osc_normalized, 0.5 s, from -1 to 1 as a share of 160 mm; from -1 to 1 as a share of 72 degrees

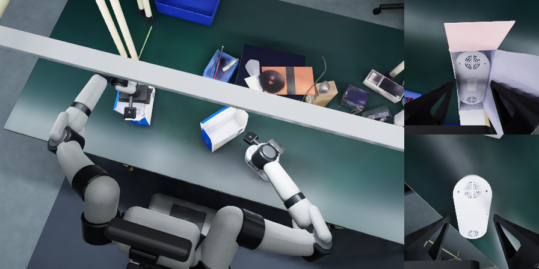R 374 -259 105, 0 0 -100, 87 -50 0, 89. L 469 292 117, 0 0 -100, -19 98 0, 75. Camera 41 -98 1319, 29 8 -95, 28 -96 1

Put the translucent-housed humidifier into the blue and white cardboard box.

[0.000, -0.001, -0.370, 0.000, -0.002, 0.001, -0.99, 0.077, -0.449, 0.141, -0.021, -0.091, -0.074, -0.70]
